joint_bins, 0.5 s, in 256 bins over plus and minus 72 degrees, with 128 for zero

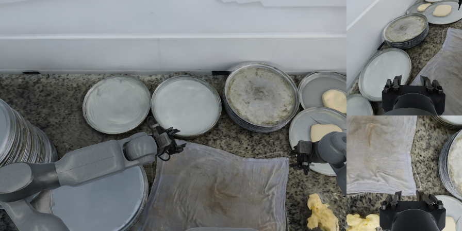R joints 40 5 -79 100 8 -23 -71, 444 -439 171, 18 6 -98, 98 -13 17, 42. L joints -32 -45 74 -112 -75 42 -9, 514 4 231, 48 -48 -73, -86 -44 -27, 54. Camera 72 34 1268, 46 0 -89, 1 -100 0

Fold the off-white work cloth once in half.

123 135 125 121 132 131 137 86 120 103 142 150 130 126 143 104
